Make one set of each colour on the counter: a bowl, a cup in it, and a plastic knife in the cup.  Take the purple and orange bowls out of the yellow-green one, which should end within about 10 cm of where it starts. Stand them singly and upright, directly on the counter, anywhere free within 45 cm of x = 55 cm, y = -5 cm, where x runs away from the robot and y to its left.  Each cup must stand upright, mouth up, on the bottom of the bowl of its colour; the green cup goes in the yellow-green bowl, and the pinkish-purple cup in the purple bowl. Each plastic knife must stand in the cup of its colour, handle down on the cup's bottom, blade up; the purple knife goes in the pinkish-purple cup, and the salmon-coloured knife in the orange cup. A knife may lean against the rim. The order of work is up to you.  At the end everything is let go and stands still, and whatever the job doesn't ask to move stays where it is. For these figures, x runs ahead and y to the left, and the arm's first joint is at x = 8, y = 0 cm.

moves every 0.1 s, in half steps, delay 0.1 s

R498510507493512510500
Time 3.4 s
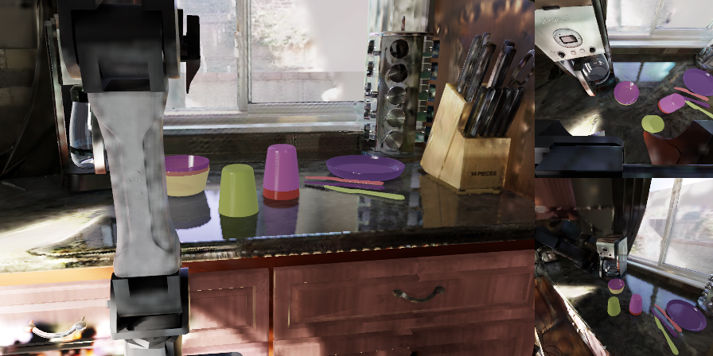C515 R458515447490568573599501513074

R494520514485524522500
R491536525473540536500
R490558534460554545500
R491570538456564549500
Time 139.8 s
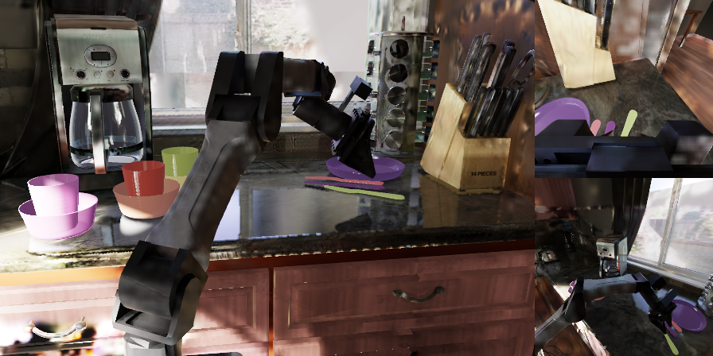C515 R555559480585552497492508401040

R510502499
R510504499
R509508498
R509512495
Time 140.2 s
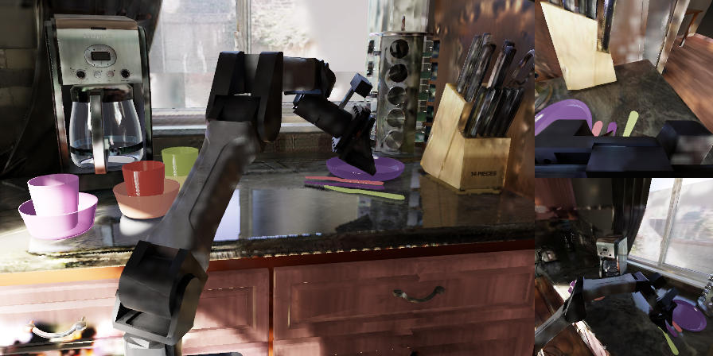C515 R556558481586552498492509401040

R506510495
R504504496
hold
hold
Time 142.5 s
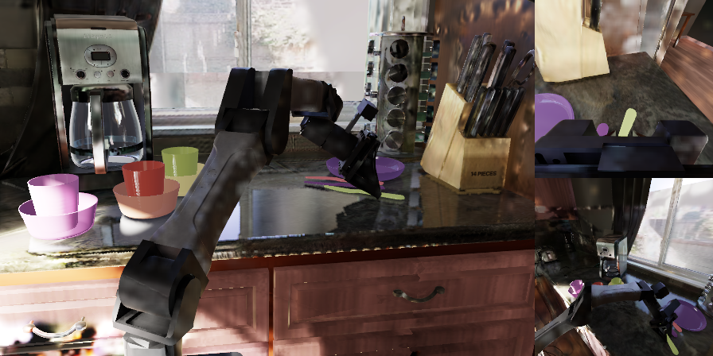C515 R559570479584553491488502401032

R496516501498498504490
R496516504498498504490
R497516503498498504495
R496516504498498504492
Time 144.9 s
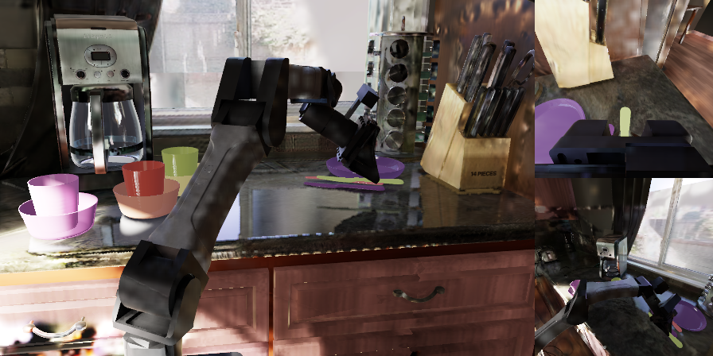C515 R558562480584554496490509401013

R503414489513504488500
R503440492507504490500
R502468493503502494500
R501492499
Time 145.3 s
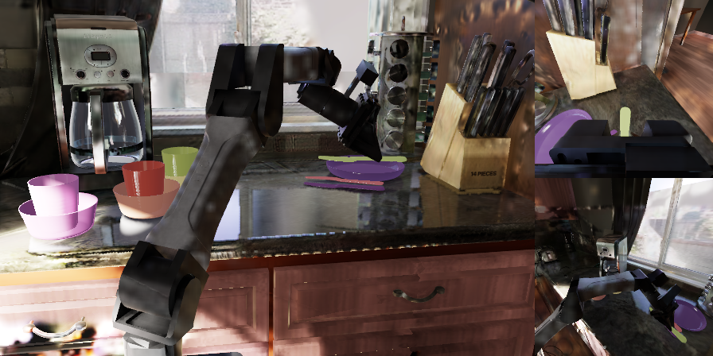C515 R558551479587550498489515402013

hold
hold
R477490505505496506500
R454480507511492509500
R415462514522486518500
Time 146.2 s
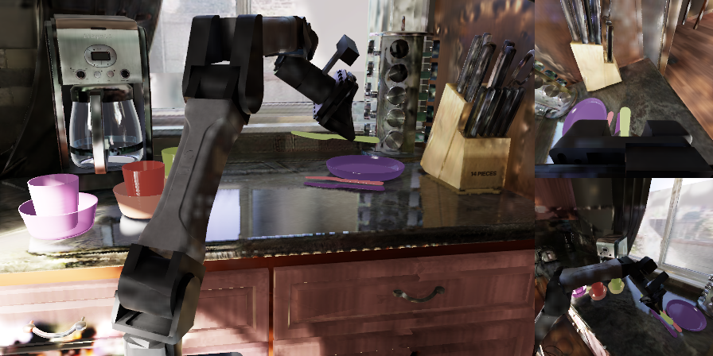C515 R541539479581557512494528404013

R342474532539480554500
R340476531536482559500
R338470528534482561500
R333462526531484563500
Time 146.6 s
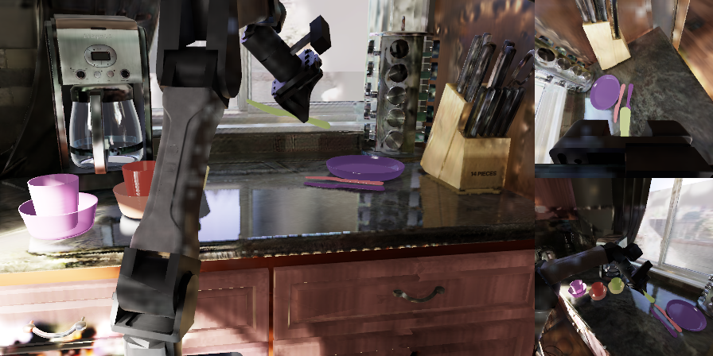C515 R518532482564570530494544410013

R332444527534486564500
R329436522533488568500
R328436515530488571500
R326448509521490573500
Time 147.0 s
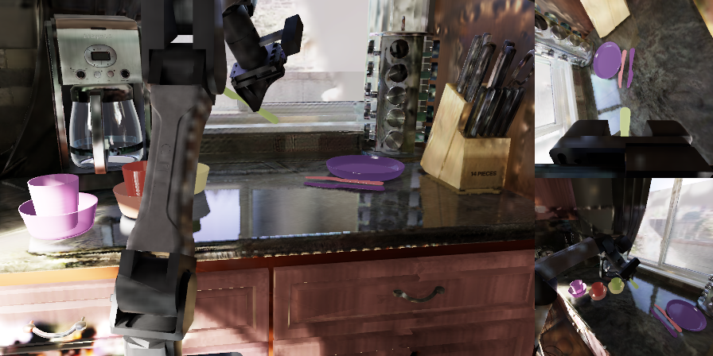C515 R493525483540581542486551415013

R321460507513492576500
R327482510503492574500
R334504518494494573500
R369532523485496560500
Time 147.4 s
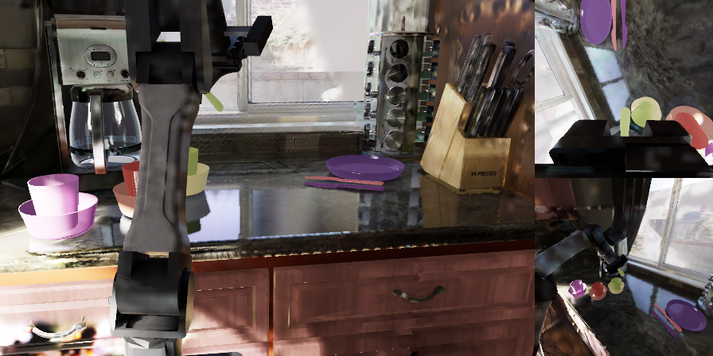C515 R468517482511586550473551418013

R399552526480498549500
R435550524483500532500
R462538518489500521500
R477528513492500512500
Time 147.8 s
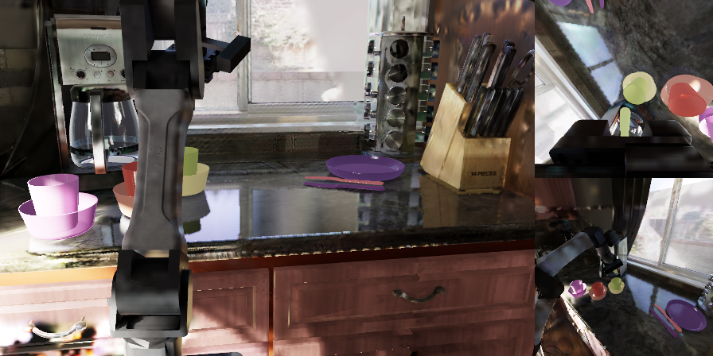C515 R454519484493589546464540416013

R484530512493498510500
R485530511491498508500
R486530508491496508500
R487530509491498505500
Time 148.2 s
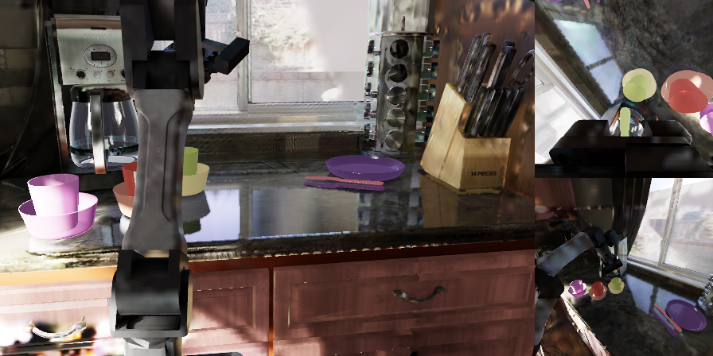C515 R453519484490588546462539416013

R491528508493498504500
R495520507
R500510503
hold
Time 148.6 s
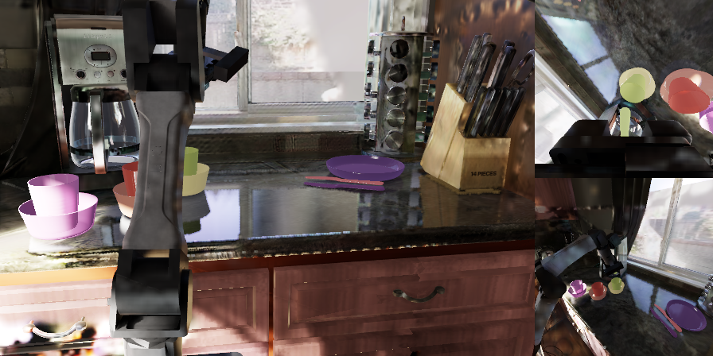C515 R452523485488590543462535415013

hold
hold
R498522504496500496490
R495544510492498494490
R495568513486498491490
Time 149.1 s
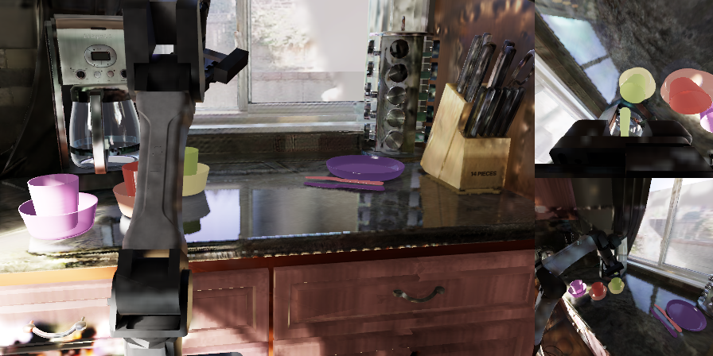C515 R452524486487590542462535414013

R497582514482498489490
R505590512479500489490
R514590512479500489490
R519580509481500491490
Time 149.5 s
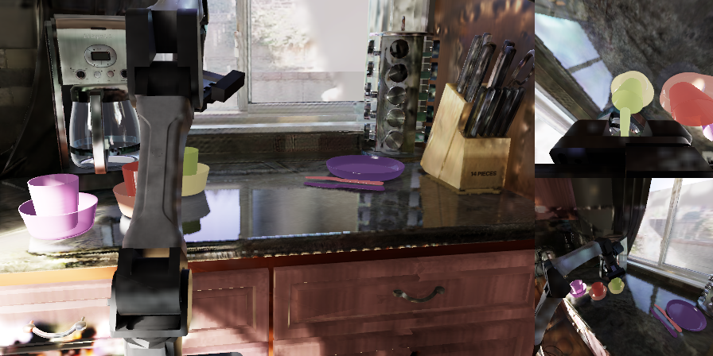C515 R450537488488594533464526411013

R521570508483500491490
R520554504489500491490
R520538501493500493490
R520520501499500493490
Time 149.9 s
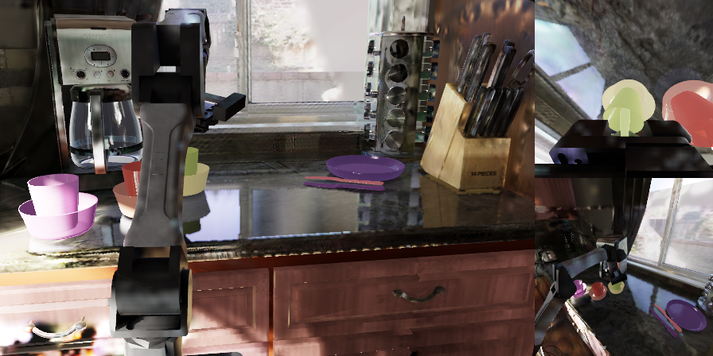C515 R451548489489597524464518409013

R518508499500500494490
R520500498500500494516
R520494498502500493516
R518492499502498493514
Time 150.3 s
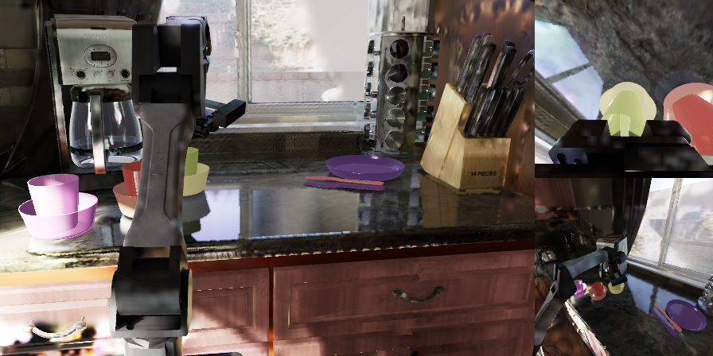C515 R451551489490597522464517408023

R518492499502498493500
R516492499503500494500
R511490503
R506490503
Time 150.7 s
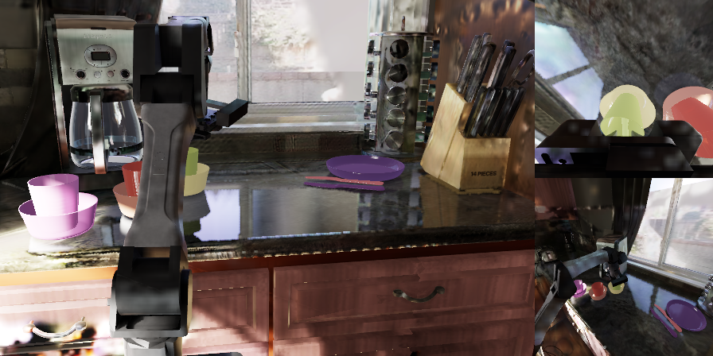C515 R452551489491597522465517408027

R501490501
R500490503
R499490501
R499490501
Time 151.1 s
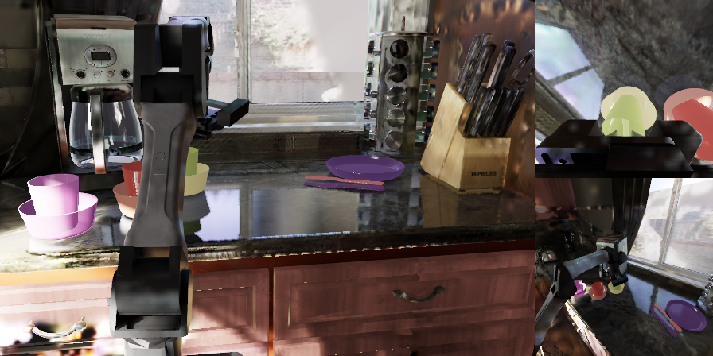C515 R453551489492597522465518408027

R499490499
R499490499
R499492499
R499492499
R499492499
R500492497
R500494497
R500496497
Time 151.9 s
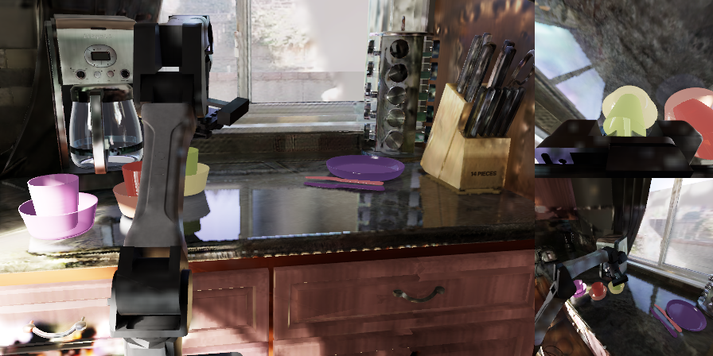C515 R453550489492597523465519408027

hold
R499504499
R500506500
R500506500
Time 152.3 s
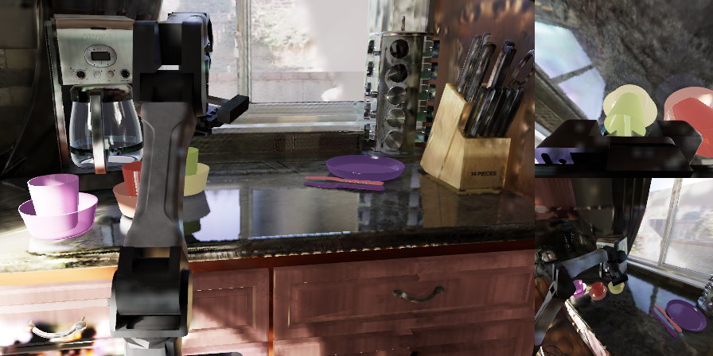C515 R453549489492597524465520408027

R500506500
R500506500
R500506500
R500506500
R504482496503500500500
R512460492506500500500
R546440482515496486500
R579422479527490473500
R623442471529484449515
R649480461520482430515
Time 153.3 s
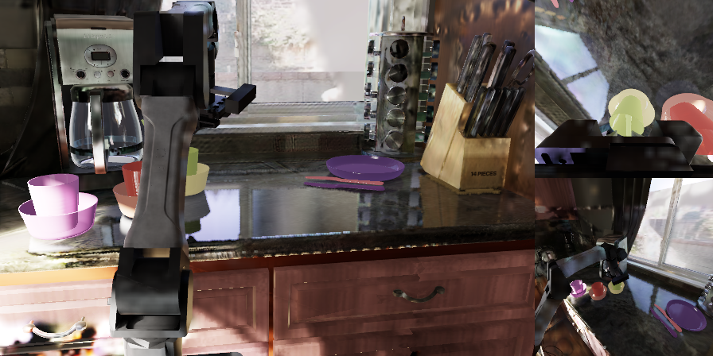C515 R460543487498595531468528410031

R664524479506482418505
R668552499493484413500
R670562519484488414500
R672558524476492416500
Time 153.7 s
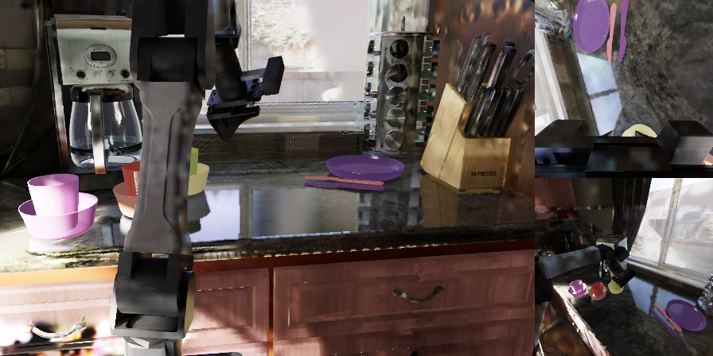C515 R484541487530585542488548413040

R673564531469498420500
R673574534462502424500
R673566531460506425500
R674550527459508426500
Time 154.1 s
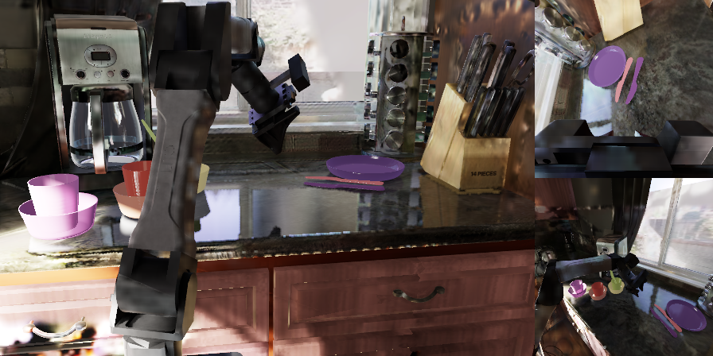C515 R510550493561571535506539408040

R669542509456514429500
R664542498452518433500
R629540484454518447500
R600538478459516459500
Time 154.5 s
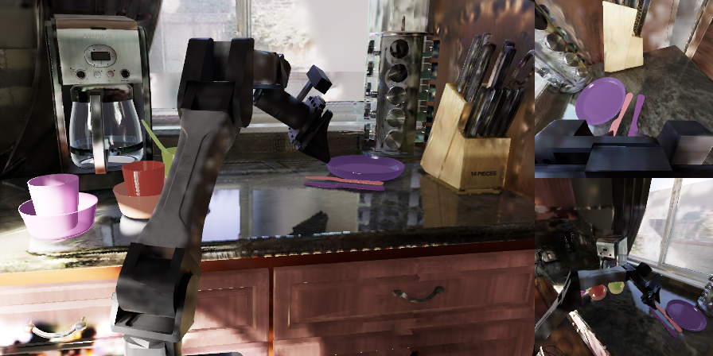C515 R536556496584550519510521403040

R557524485473510473500
R527512494484506485500
R511508500490502493500
R505512506494500497500
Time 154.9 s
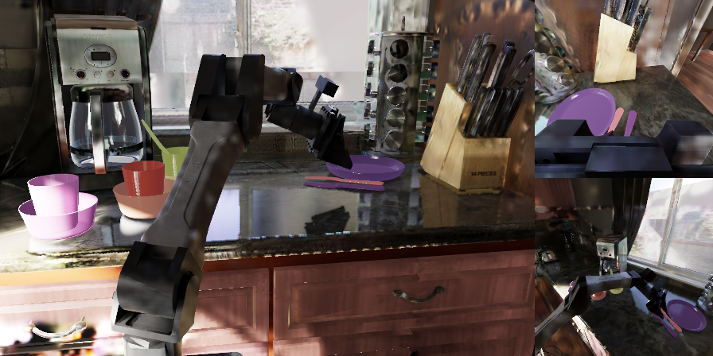C515 R545557493591540508506507400040

R504522507493500498500
R502522509
R501522504
R499520501
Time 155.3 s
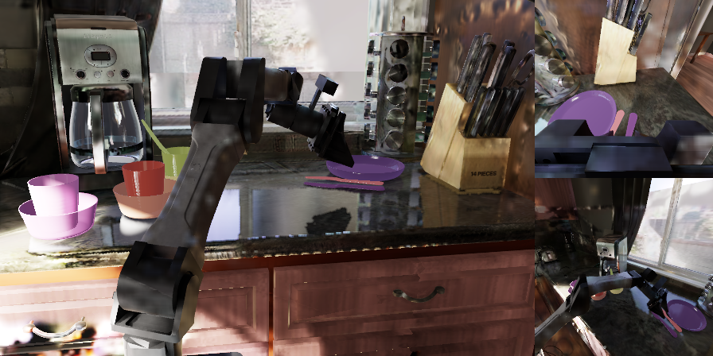C515 R546558494592539508506506400040

R499510501
R499504501
hold
hold
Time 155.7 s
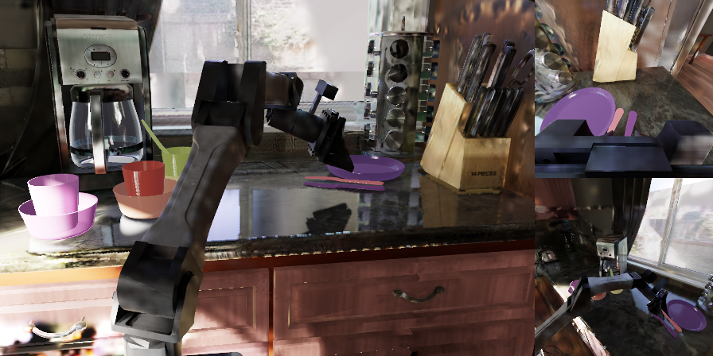C515 R546560494592539507506504400040

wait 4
R502514496497500503500
R505528490493502504500
R506542492490502504500
R506550495490502504500
R506544495493502504500
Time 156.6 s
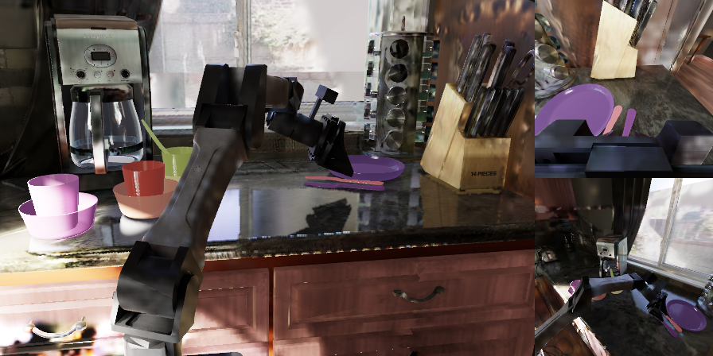C515 R546564493591541505506500400040

R506532495496502501500
R507522496499502501500
R507520496
R507526496497502503500
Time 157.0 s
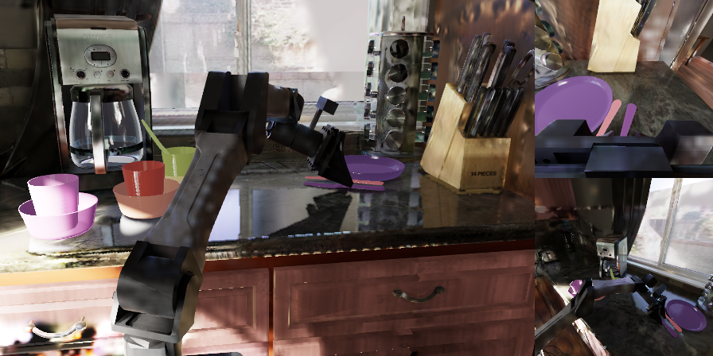C515 R546569493591542504506496400040

R506532495
R507526496
R507524493
R506524495
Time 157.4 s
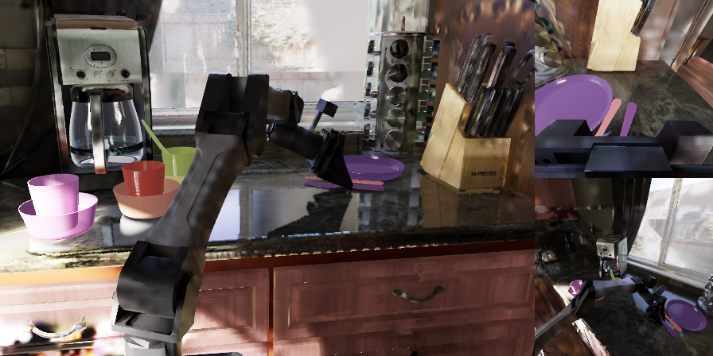C515 R546570493591542503506495400040

R506524495
R506524495497500503495
R506524495497500503495
R506524492497500503490
R505522490496500504490
R503522489493500504490
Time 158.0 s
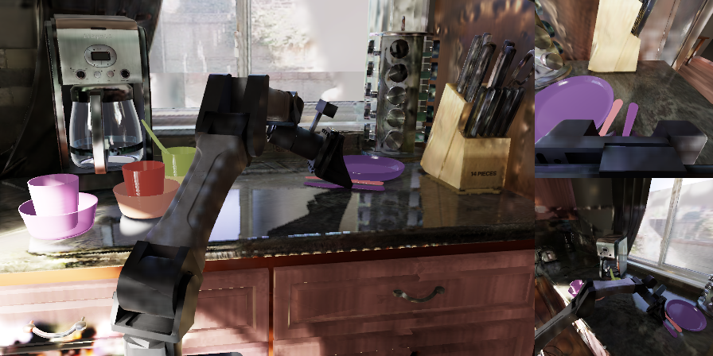C515 R546570494591541504505498400026

R503522483490500504490
R505520485491500505495
R505520485490500504492
R505518485493500504495
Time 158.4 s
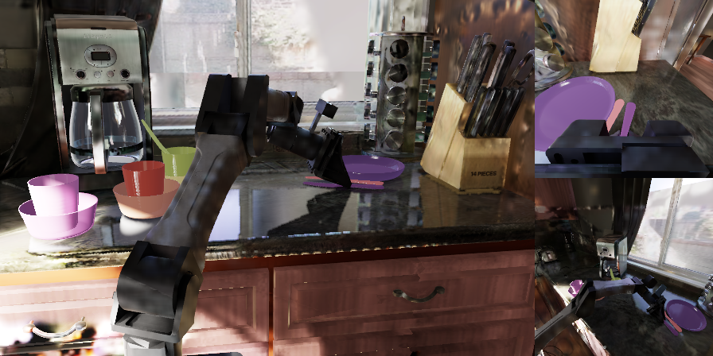C515 R546570495591541505505499400016

R503518486493500504495
R503504486494500503505
R500490492497498503500
R496468498503498503500
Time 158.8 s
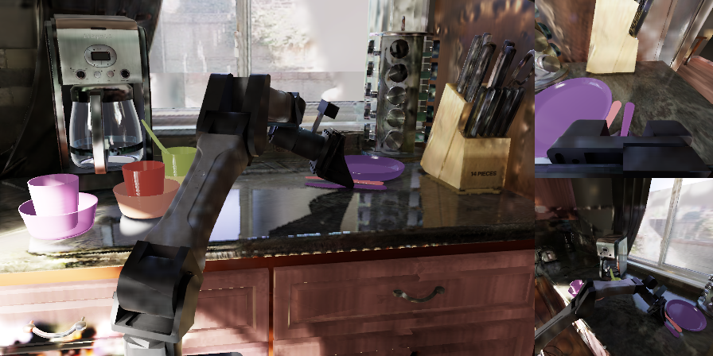C515 R548570493592540503504498400015

R493446501507496502500
R493414507517496498500
R493384507524496497500
R491368505526496495500
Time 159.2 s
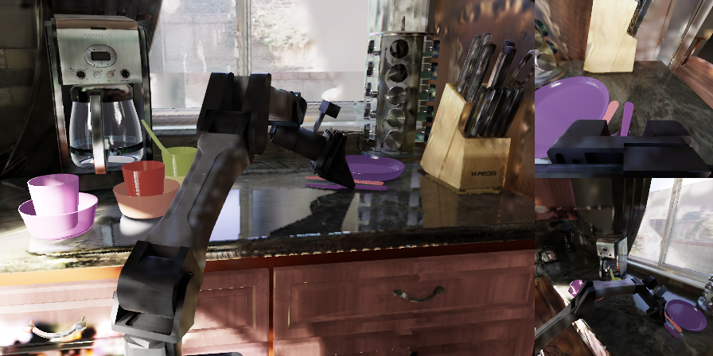C515 R548570491591541501503496400015

R493350510530496491500
R491360514530496491500
R490378512527496491500
R490400512523498492500
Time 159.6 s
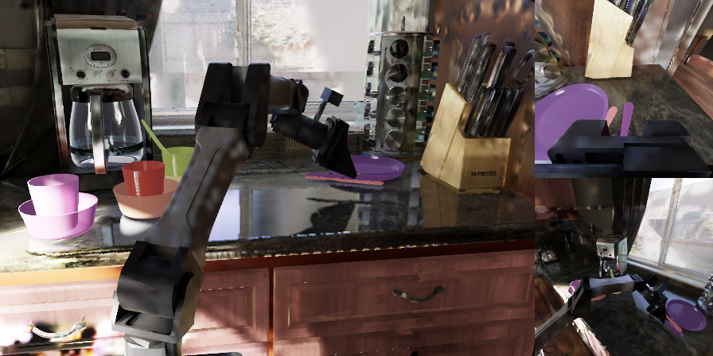C515 R548563491591541503504499400015

R490410512521498494500
R491414514521498494500
R491412517523498492500
R492414515521498494500
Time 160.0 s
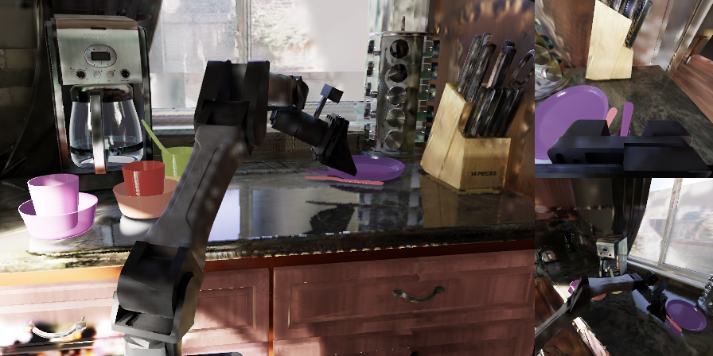C515 R548561490591541504504500400015

R491422514520498492500
R492442512516498494500
R495474507506498497500
R494506503
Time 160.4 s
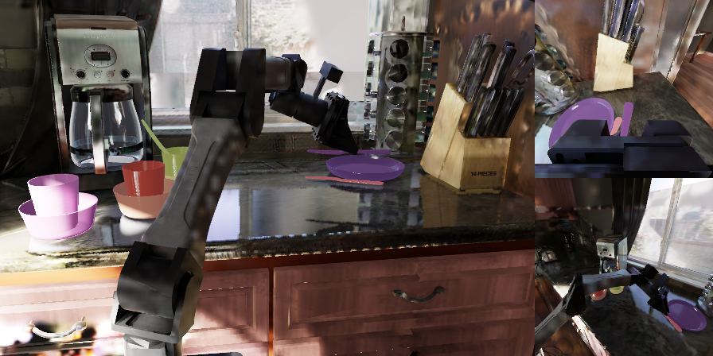C515 R548549492592537508504510401015

R497522503
R499524501493500501500
R500522500
R501522501
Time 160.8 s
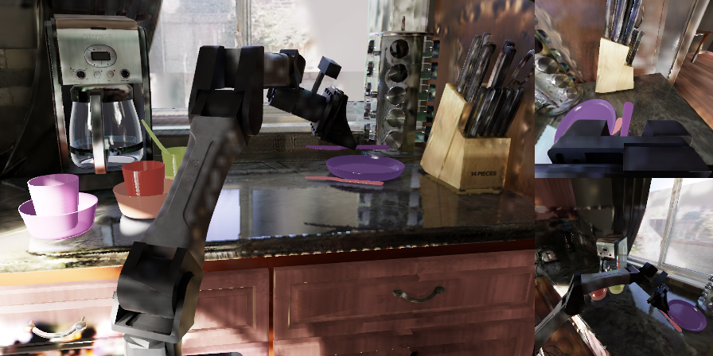C515 R547548492592537509505511401015

R501524501
R501524501
R501522501
R500516500
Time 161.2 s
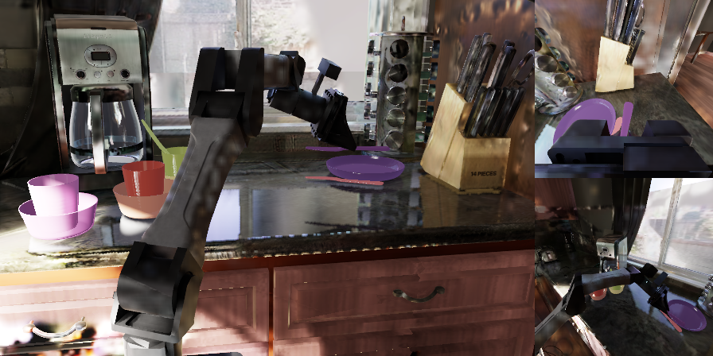C515 R547549492592537508505510401015

R500506500
hold
R501496499
R501496499
R501496499
R501496499
R501496499
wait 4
R477480502504496504500
R455464504507490507500
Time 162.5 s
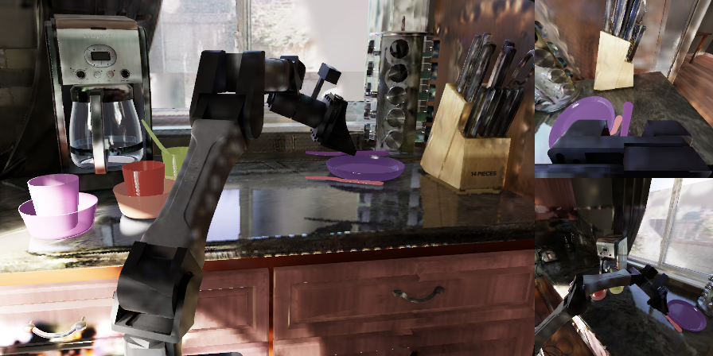C515 R547551492592538507505508400015

R413438509514482512500
R379408511522474518500
R353386503527470524500
R343382495530470529500
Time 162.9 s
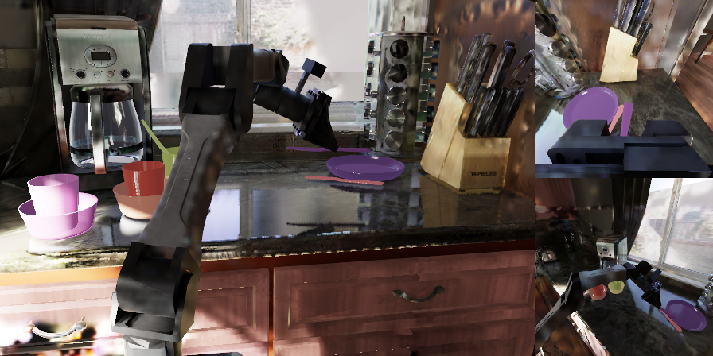C515 R535547493589543515513506401015

R342402485528470534500
R341426481525470536500
R340442471521470540500
R336454461517470545500
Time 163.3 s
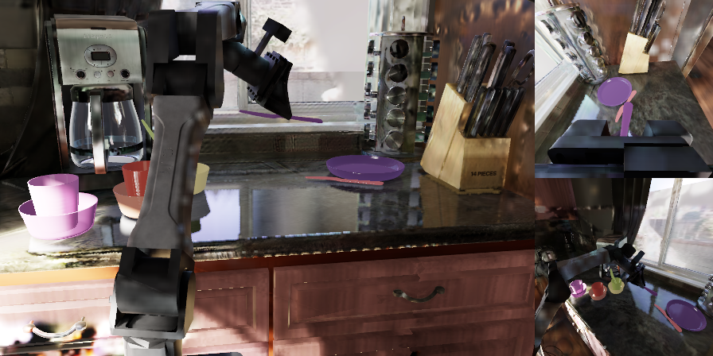C515 R509531491579552533528519406015

R335462454515470546500
R334466447512472549500
R334472436509472551500
R334476430508474553500
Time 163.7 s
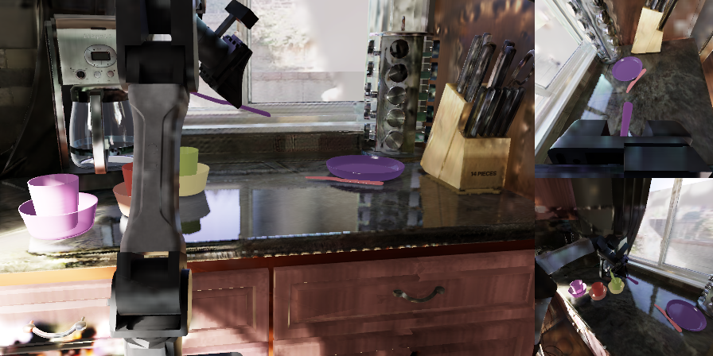C515 R483525484561564547538529412015

R339480417504474554500
R342482409499476555500
R348486398494476555500
R351488392491478555500
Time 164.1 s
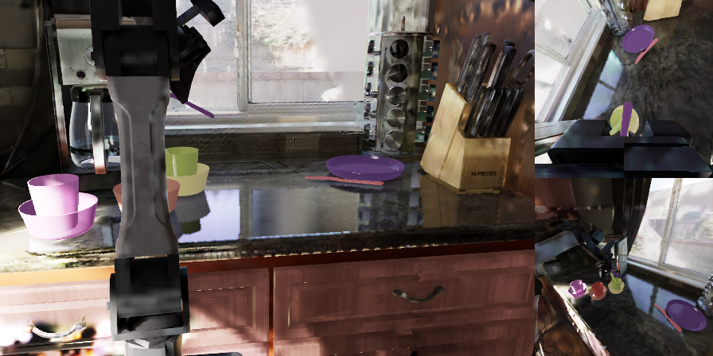C515 R458521472537575555544538418015

R356490383486478556500
R359490377482480555500
R368492369477482554500
R371494366474482554500
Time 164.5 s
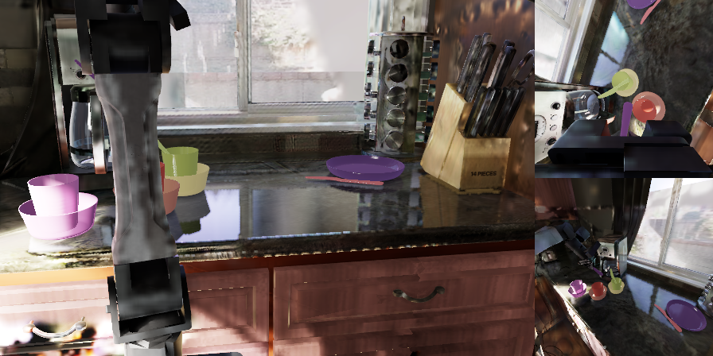C515 R436519455512584553546542422015

R379498364468484551500
R385498364466484548500
R410500388469490540500
R433500410472494531500
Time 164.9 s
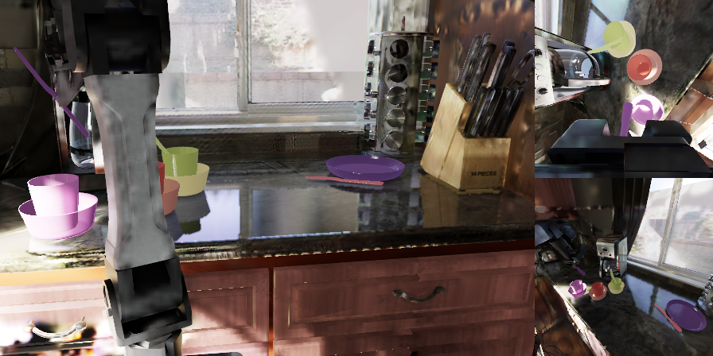C515 R417519436488590542546542422015

R464500438479500522500
R486500461485502514500
R497498473490502510500
R501500475491502508500
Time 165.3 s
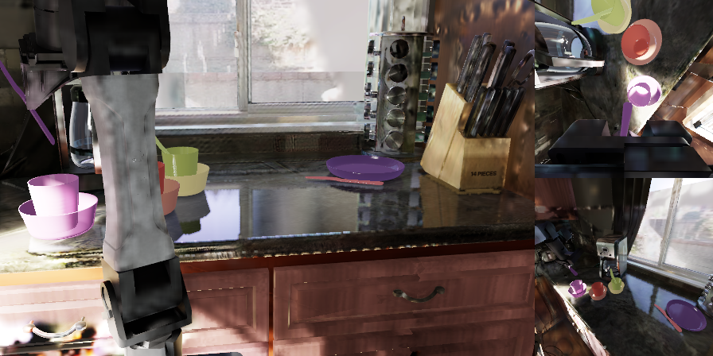C515 R410519430480592534544540420015

R501498477493502507500
R502500479494502505500
R502498485497502506500
R502498490
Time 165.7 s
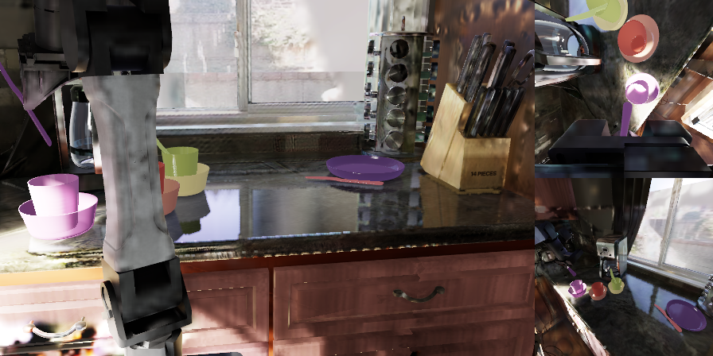C515 R411519428478592532543539419014

R499500496
hold
hold
hold
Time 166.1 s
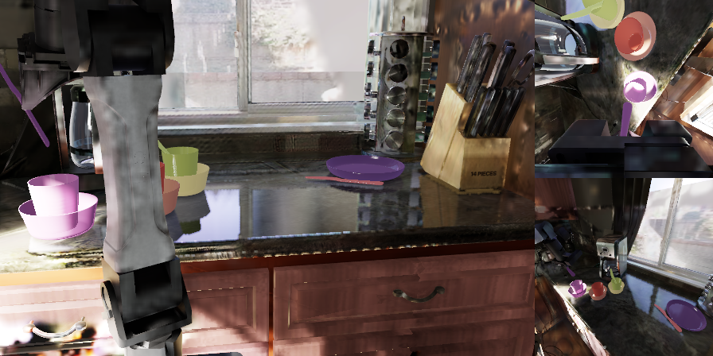C515 R411519427477592531542538418014

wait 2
R497520506496500493490
R493542510491500487490
R490570515484500480490
R488596522476502474490
